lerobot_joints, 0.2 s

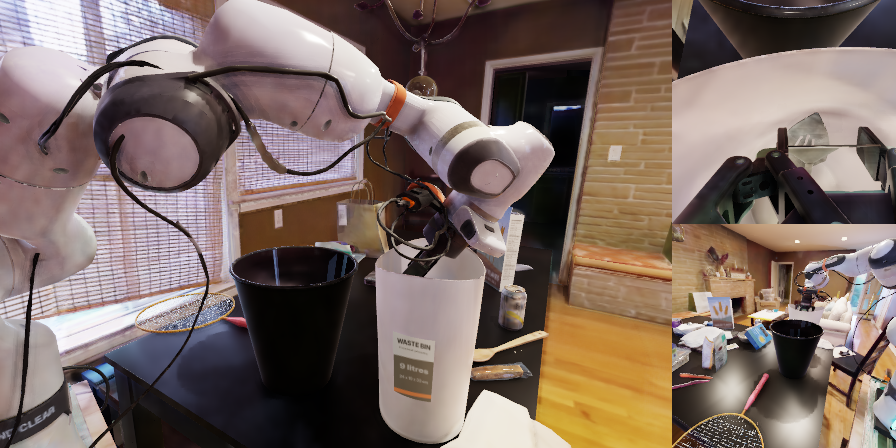R joints -65 44 45 -76 -3 86 51, 552 -253 258, -16 57 -81, 96 28 1, 55. Camera 18 -608 517, 69 69 -21, 71 -71 0
{"j1.pos": -65.0, "j2.pos": 44.2, "j3.pos": 44.7, "j4.pos": -76.0, "j5.pos": -2.8, "j6.pos": 86.4, "j7.pos": 51.4, "grip.pos": 62}

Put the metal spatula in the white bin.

{"j1.pos": -64.2, "j2.pos": 45.9, "j3.pos": 43.3, "j4.pos": -72.8, "j5.pos": -4.1, "j6.pos": 86.1, "j7.pos": 50.4, "grip.pos": 17}
